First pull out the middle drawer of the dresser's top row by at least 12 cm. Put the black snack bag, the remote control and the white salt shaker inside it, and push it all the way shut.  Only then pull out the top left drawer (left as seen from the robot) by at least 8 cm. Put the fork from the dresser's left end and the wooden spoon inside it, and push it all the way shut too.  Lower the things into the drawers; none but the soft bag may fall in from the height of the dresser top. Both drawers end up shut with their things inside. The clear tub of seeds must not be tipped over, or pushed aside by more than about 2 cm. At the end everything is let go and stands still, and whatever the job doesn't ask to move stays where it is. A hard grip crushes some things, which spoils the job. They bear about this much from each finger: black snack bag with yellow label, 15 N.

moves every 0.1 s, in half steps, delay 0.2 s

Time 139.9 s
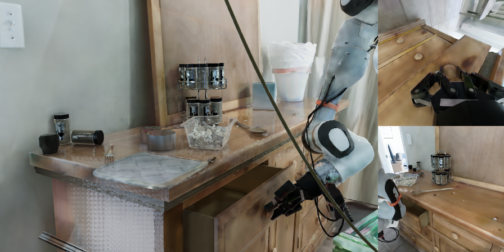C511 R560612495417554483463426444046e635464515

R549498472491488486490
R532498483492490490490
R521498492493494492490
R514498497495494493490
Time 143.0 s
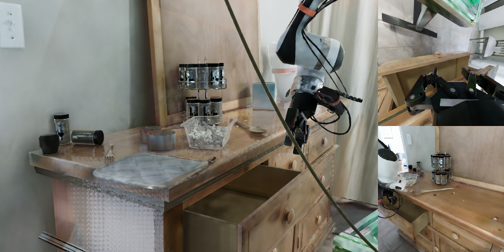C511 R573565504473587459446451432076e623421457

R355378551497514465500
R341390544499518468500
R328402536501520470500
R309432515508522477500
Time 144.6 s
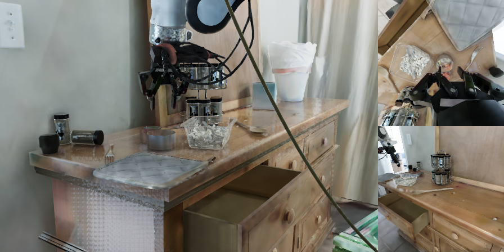C511 R479535493490596526406499467054e597430460

R324578448531530503500
R375572469519522499500
R418564488509512496500
R455558505502506495500
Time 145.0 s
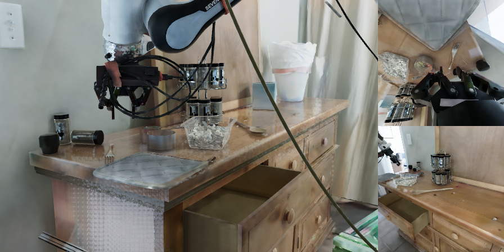C511 R455539482490588545402498481046e577442458

R475550512498504494500
R485546506498502494500
R489548498497500493500
R491548493497500493500
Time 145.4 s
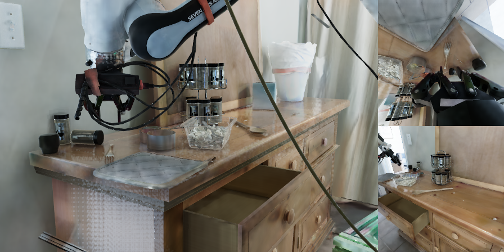C511 R449540483490587549401497485046e570450456

R493542492498498494500
R495528493
R499512496
R501498502
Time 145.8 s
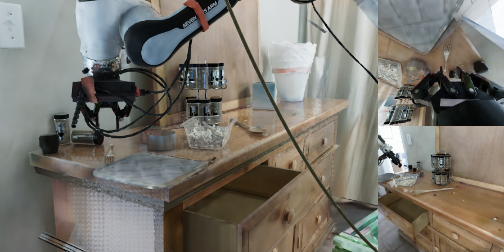C511 R447546482493587548401499486046e568453456

R501492504
R503492503
R505496502
R507498502
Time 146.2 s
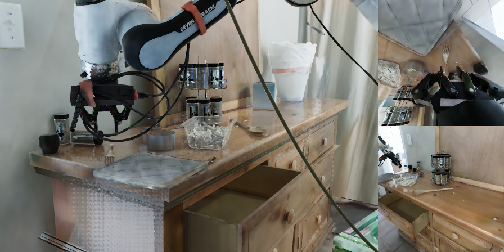C511 R447547482493587548401500485046e566454456

R507498502
R506498500
R506498500
R506498500
R506498500
R504526516
R500556534
R496572540
R487580539
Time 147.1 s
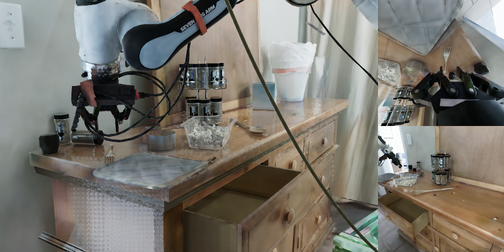C511 R448547483494587549401501485046e566455457

R480578531495496504500
R477574528496498506500
R475554518496498506500
R475536507496498506500
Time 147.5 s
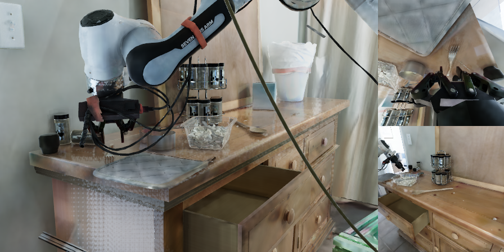C511 R449557489495587550401503485046e565457458

R472520500494498507500
R471512498495500508500
R473510497497500508500
R474512499496500506500
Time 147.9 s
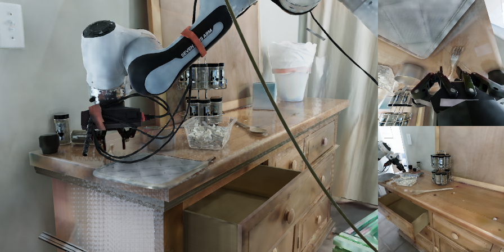C511 R449561491495587550401504484046e564459459

R478514500496500506460
R483514500497500503460
R489512500497500503460
R496506500498500501467
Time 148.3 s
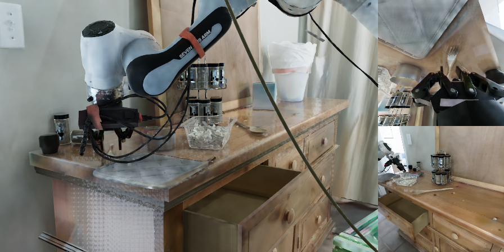C511 R447561491493587549401501484039e563460460

R499500498500500500476
R502496499500500500485
R504496499500500500486
R504498499500500500486
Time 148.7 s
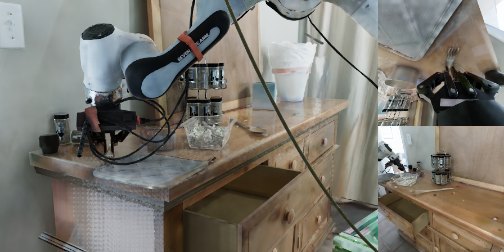C511 R446563491492588548401500484014e563462460

R504498500500500500486
R504498500
R504498500
R504498500
R504498500
R504498499
R504498499
R506450498
R507402497
R519364493
R536344488498498494490
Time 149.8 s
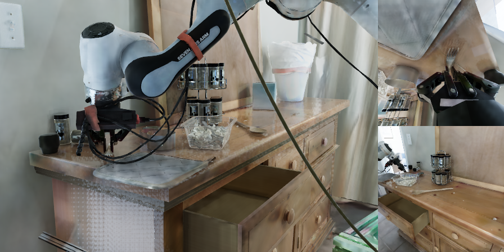C511 R445561491491588548401499484014e563461460

R570366475493494488490
R597392467490488485490
R635434455487482482490
R666464447483476479490
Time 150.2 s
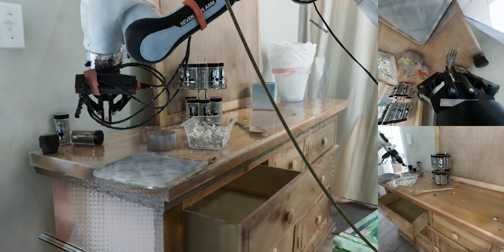C511 R446539490489588547402497482014e570451459

R695482438479472478490
R709488435477468479490
R717486434477468479490
R719482435476468481490
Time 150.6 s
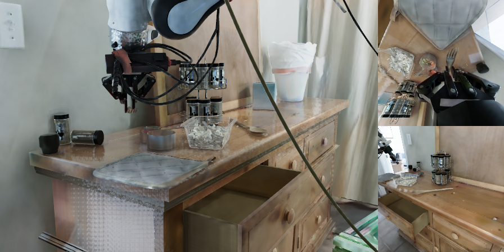C511 R465533482493592538404504471014e585436457

R717480434476466483490
R713478435475466486490
R709476435474466488490
R702474435473468491490
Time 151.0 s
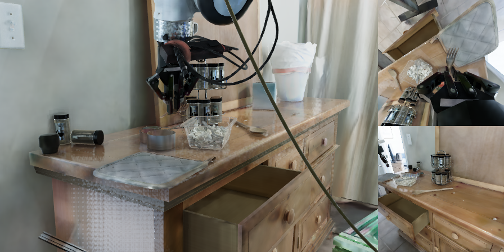C511 R495533471499597524411510455014e607424448

R692476441474468495490
R684476442474470495490
R664494454477474496490
R645510466478478500490
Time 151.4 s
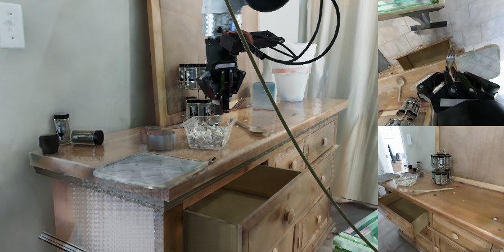C511 R524532463504599512420510441014e629420434

R615544492484484504490
R593572514487490505490
R562590532491496510490
R540600543494500513490
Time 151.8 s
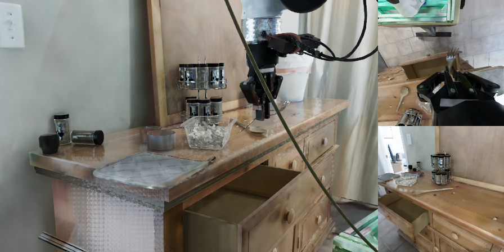C511 R546537461507600505426508433014e646422426

R516568530494500511490
R498534518494498507490
R482506505494498507490
R473492502494498507490
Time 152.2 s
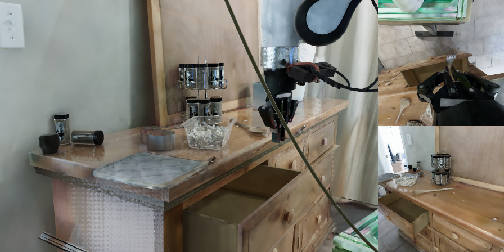C511 R556551467504600504425506434014e647422426

R474490499494498507490
R476490499493498505490
R478490498495498504490
R481492496
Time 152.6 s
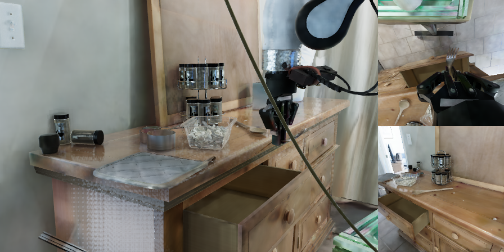C511 R556552467503600504425505433014e647422427

R488496496
R494500496
R499502496
hold
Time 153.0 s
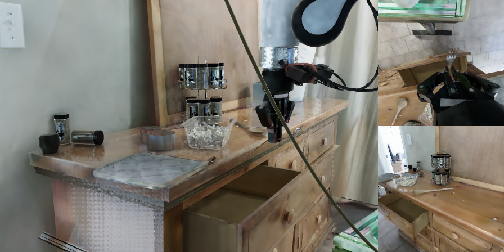C511 R553551467501600502426502433014e646421428

hold
hold
hold
R507536506499496496490
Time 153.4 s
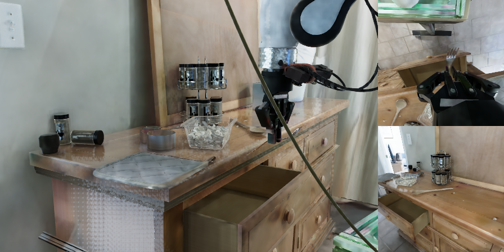C511 R553551467501600502426502433014e644421429

R513574512495494493490
R517612521492492490490
R522638530491490486490
R508636542495488493490
R489626549499488503490
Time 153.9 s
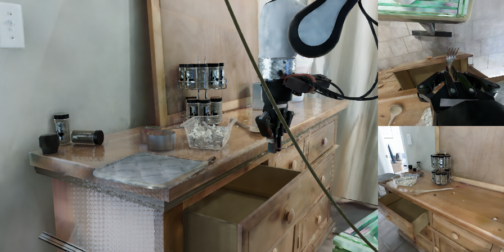C511 R554560468503600499428502431014e637420433

R462602553504486516490
R442580556507486525490
R429562560508486533490
R422552558510488537490
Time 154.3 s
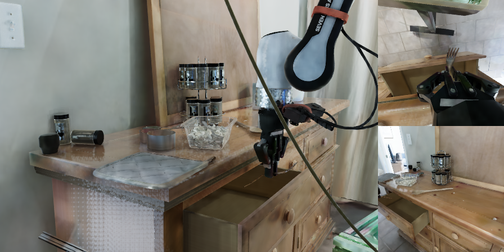C511 R552576474499600500432499427014e618421447

R422550558512488538490
R421552556514488537490
R435564542515494533490
R441574529513500529490
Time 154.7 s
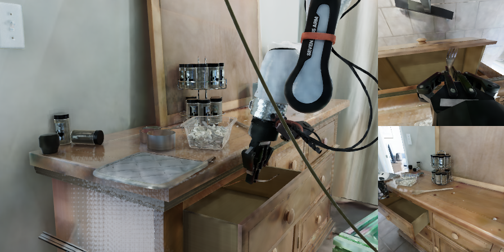C511 R541583483479598506436491423014e604426459

R456584515510508522490
R472592504506514517490
R483594500502518510490
R488594496498520505490
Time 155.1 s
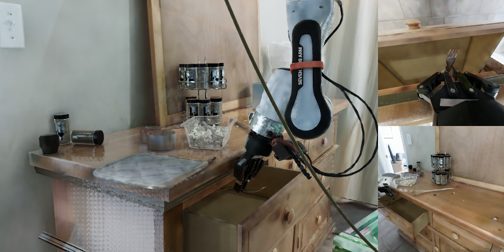C511 R534592489466593513436487424014e588438468

R490592495493522503490
R489588494490524502490
R488584492488526502490
R489582489488526502490
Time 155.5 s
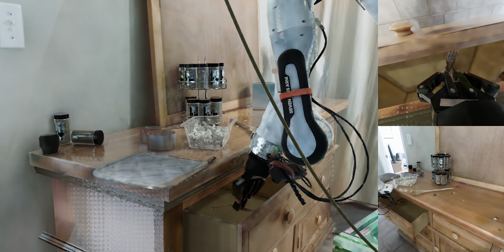C511 R535606489466593515430487429014e575451473

R488556485491520504490
R486532486493514505490
R486512486494508507490
R487498488496506506490
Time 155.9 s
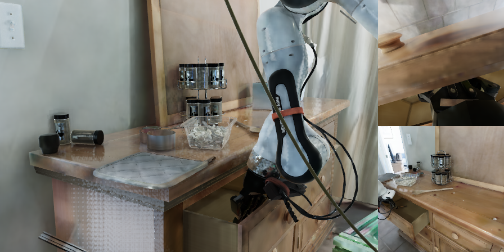C511 R535617490469594515424485437014e570461476

R489496487495506504523e499500496
R491496486495506504523
R492496486495504504523
R495498487497500503514
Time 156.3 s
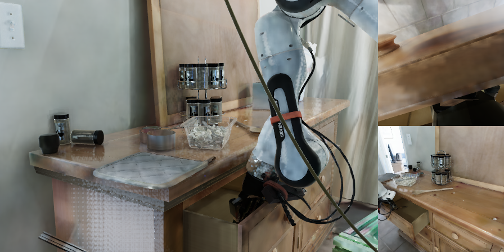C511 R534619490468594515423484439019e568463477

R496498491499500503505
R500500496
R503500497
R504500499
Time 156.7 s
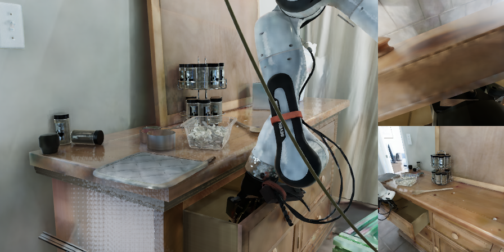C511 R533618488467593515422482440038e568463477

R504500499
R504500500
hold
hold
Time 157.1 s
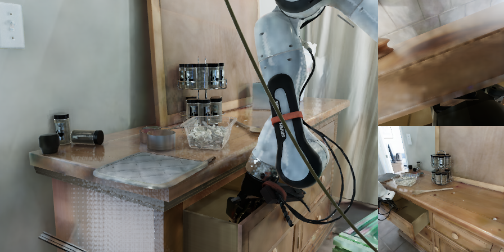C511 R533618488467593514422481440038e568464477

hold
hold
hold
hold
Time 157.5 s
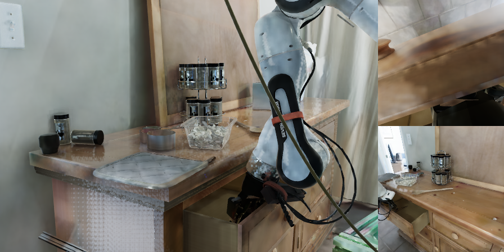C511 R533618488467593515422482440038e568463476

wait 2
R509464495503494497500
R517430489506488493500
R523396483506482489500
R531370480508480486500
R544344475497482475500
R555324475487486466500
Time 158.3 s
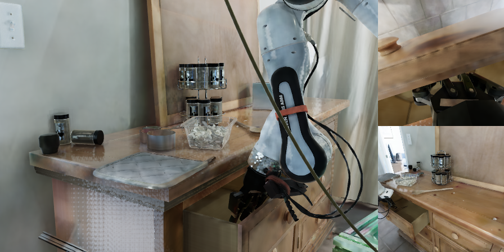C511 R534612486467593515425484436038e571456472

R555302481483494468500
R554284490484502474500
R544276502491510488500
R536278505497516497500
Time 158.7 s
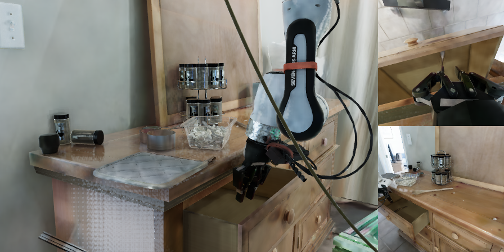C511 R538592484480598509426491433038e591434460

R536290510504522500500
R534300517509524501500e722486376
R536324531513526499500e677506385
R538348543515524499500
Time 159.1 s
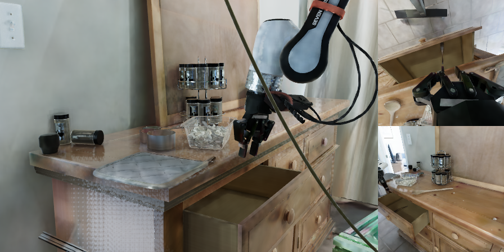C511 R540562486483598508421492440038e625420446

R540388564516524498506
R540418583516524496506
R545460611514524497513
R548490631512524498509
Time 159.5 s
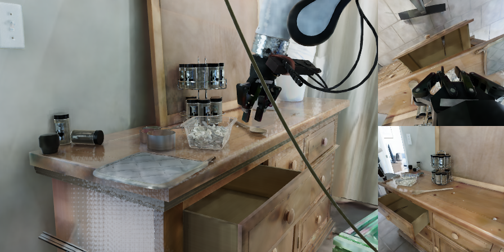C511 R543541492483597517414493449041e645420434

R552514653510526498516
R550528669509526501510
R545538680509526501517
R543544685507526502510
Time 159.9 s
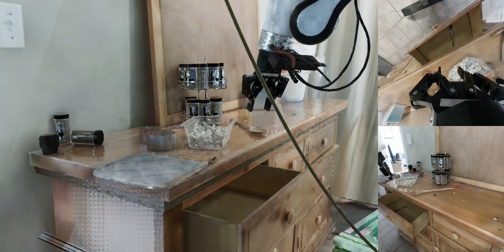C511 R551539510484596525408495460059e644421433

R535542671505524502515
R528540656505522502507
R514528608504514500506
R502516568502506499500
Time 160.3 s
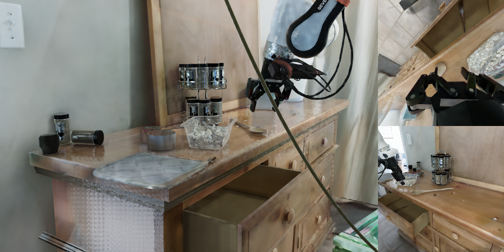C511 R560544534486594531404494473076e634419442

R494506534
R493498522
R494494517
R496494517
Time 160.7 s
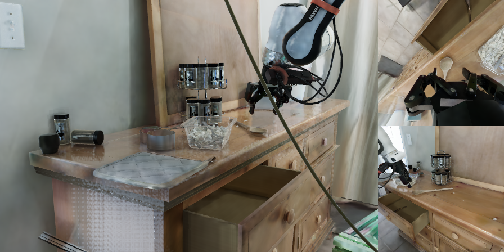C511 R561547543487594532403494477079e628420450

R497496514
R499500509
R501502504
hold
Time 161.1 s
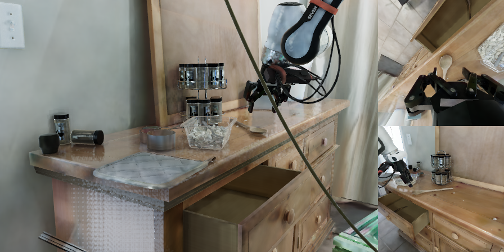C511 R560546544487594533403494477079e628420451

hold
hold
hold
hold
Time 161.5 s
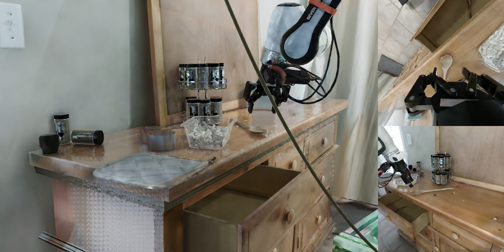C511 R560547545487594533403495477079e627420451

R499526509505500496500
R496554519512502491500
R493572526512504493500
R485580529507504497500
